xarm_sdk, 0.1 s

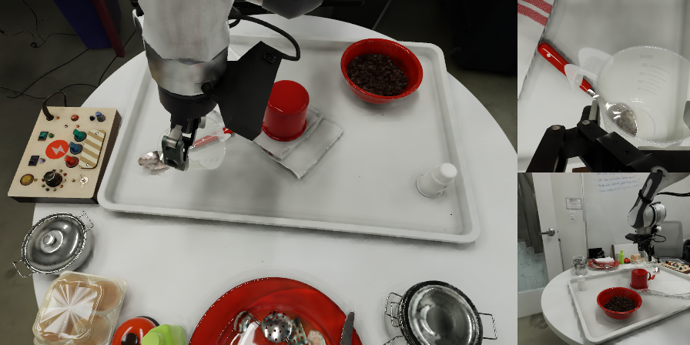R 672 -114 107, 2 -16 -99, 97 -25 6, 76. Camera 952 -8 557, -45 1 -89, 1 100 0
arm.set_servo_cartesian([671.7, -114.5, 106.7, 176.6, 8.8, 75.1])
arm.set_gripper_position(769)

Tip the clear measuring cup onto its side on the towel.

arm.set_servo_cartesian([580.5, -132.5, 88.1, 180.1, 25.6, 94.3])
arm.set_gripper_position(369)
